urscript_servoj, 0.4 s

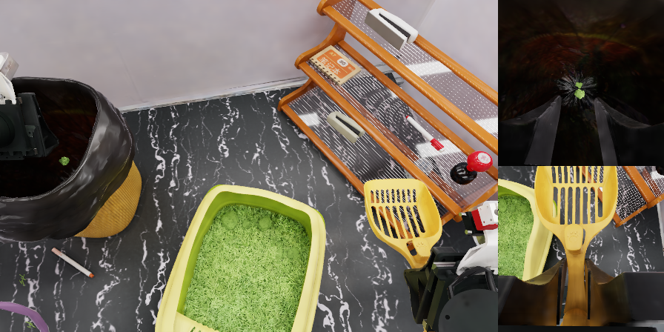R joints 48 53 77 -82 38 45, 173 -244 298, 75 -12 -65, -16 -99 0, 24. L joints 3 117 126 -56 10 9, 511 312 259, 69 -14 -71, -17 -99 3, 45. Camera 150 -7 743, 44 -7 -89, -17 -98 -1
servoj([0.8315, 0.9205, 1.3421, -1.4271, 0.6662, 0.7838]) # right
rq_move(185) # right
servoj([0.0544, 2.0436, 2.2002, -0.9713, 0.1718, 0.1546]) # left
rq_move(122) # left

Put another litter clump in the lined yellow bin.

rq_move(255) # right
servoj([0.0436, 2.0729, 2.1958, -0.9581, 0.1380, 0.1594]) # left
rq_move(115) # left
